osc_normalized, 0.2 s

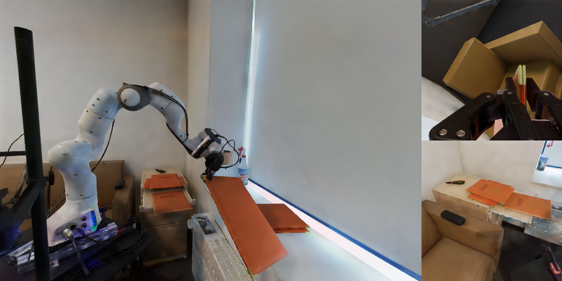R 214 -519 322, -91 -32 -27, -2 67 -74, 16. Camera -348 -858 546, 86 50 -11, 51 -86 3

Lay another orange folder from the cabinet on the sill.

[-0.011, -0.093, -0.076, -0.057, -0.016, 0.065, 1.00]
